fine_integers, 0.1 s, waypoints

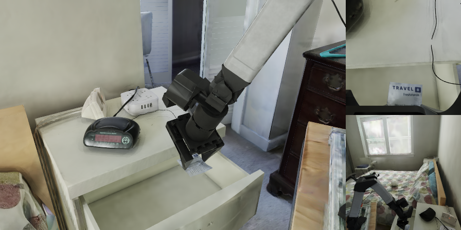R 335 153 185, 53 -6 -85, -6 -100 4, 52. Camera -84 498 617, 73 -49 -49, -56 -83 0
33497,15328,18518,29691,-699,8507,5239

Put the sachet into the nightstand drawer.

33849,16728,19625,29903,-272,9152,4528
